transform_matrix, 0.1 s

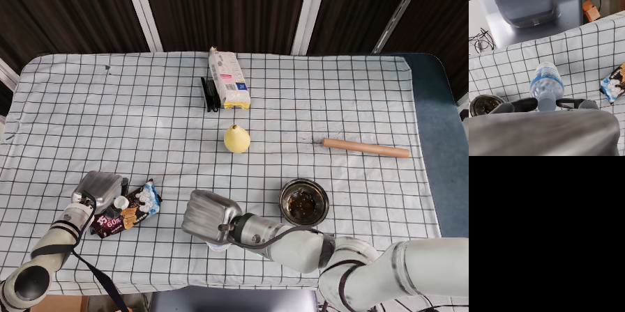R 340 7 208, -1 -1 -100, 25 97 -2, 25, tips -12 95 117, -26 119 140, -27 81 82, -41 82 70, -57 80 61. L 421 243 94, -6 -12 -99, 99 -14 -4, 29, tips -16 90 118, -4 116 146, 9 80 89, 27 80 84, 43 78 76. Camera 209 -42 856, 40 0 -92, -2 -100 -1
right matrix: -0.969 0.245 -0.015 0.340 0.245 0.969 -0.012 0.007 0.011 -0.016 -1.000 0.208; gripper: 0.025; thumb: -0.012 0.095 0.117; index: -0.026 0.119 0.140; middle: -0.027 0.081 0.082; ring: -0.041 0.082 0.070; little: -0.057 0.080 0.061
left matrix: 0.129 0.990 -0.062 0.421 0.983 -0.136 -0.123 0.243 -0.130 -0.045 -0.990 0.094; gripper: 0.029; thumb: -0.016 0.090 0.118; index: -0.004 0.116 0.146; middle: 0.009 0.080 0.089; ring: 0.027 0.080 0.084; little: 0.043 0.078 0.076

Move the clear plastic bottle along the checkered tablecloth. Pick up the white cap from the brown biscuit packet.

right matrix: -0.929 0.370 -0.005 0.359 0.370 0.929 -0.002 0.013 0.004 -0.004 -1.000 0.217; gripper: 0.000; index: -0.026 0.118 0.140
left matrix: 0.044 0.987 -0.153 0.431 0.939 -0.093 -0.330 0.230 -0.340 -0.129 -0.931 0.124; gripper: 0.000
